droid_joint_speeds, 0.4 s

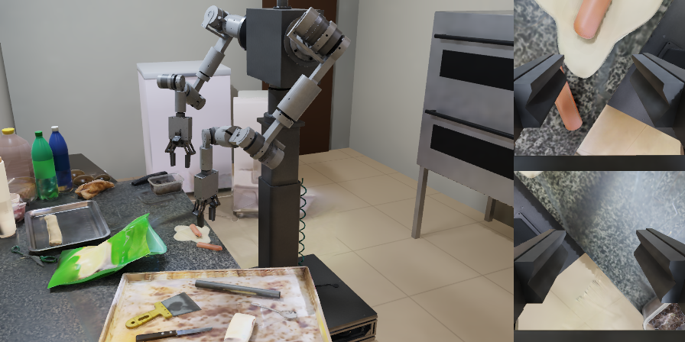R joints 119 -79 -111 -102 30 111 0, 410 -213 219, 8 10 -99, 77 -64 0, 54. L joints 49 93 -10 -71 -40 71 -30, 389 72 79, 1 -9 -100, -87 -50 4, 50. Torso joints 224. Base. Camera 862 1677 890, -37 -86 -34, -92 39 0

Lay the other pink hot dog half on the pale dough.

[0.00, 0.00, 0.00, 0.00, 0.00, 0.00, 0.00, 0.26, 0.37, -0.14, -0.47, -0.24, 0.50, 0.28, -0.42, 0.30, 0.000, 0.000, 0.000, 0.000]
